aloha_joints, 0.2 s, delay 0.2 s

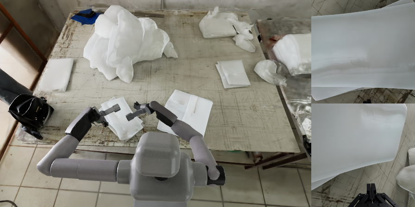R joints 49 -2 -60 -69 -41 14 54, 506 208 111, 41 54 -74, 62 42 66, 0. L joints -45 87 60 -109 -23 48 -49, 372 403 106, 21 -3 -98, -81 -56 -16, 0. Camera -103 11 1253, 49 3 -87, 4 -100 -1
[-0.785, 1.526, 1.053, -1.896, -0.409, 0.837, -0.861, 0.00, 0.860, -0.041, -1.052, -1.196, -0.718, 0.248, 0.943, 0.00]

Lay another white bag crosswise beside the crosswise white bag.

[-0.784, 1.528, 1.056, -1.891, -0.411, 0.836, -0.859, 0.00, 0.861, -0.041, -1.052, -1.195, -0.719, 0.248, 0.943, 0.00]
